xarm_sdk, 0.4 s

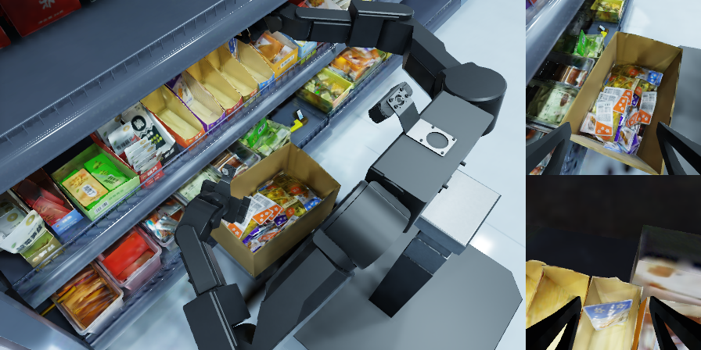R 678 -171 692, 84 20 -50, 23 -97 0, 67. L 343 198 541, 21 -75 -63, -97 -26 -1, 83. Camera -86 559 1455, 38 -42 -83, -74 -67 0
right.set_servo_cartesian([678.3, -170.9, 692.4, -179.9, -59.9, 13.3])
right.set_gripper_position(573)
left.set_servo_cartesian([342.7, 197.6, 541.4, -179.1, -50.6, -75.8])
left.set_gripper_position(709)

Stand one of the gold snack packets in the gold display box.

right.set_servo_cartesian([577.4, -163.1, 690.4, -182.7, -71.0, 9.2])
right.set_gripper_position(582)
left.set_servo_cartesian([342.7, 197.6, 541.3, -179.2, -50.6, -75.7])
left.set_gripper_position(716)
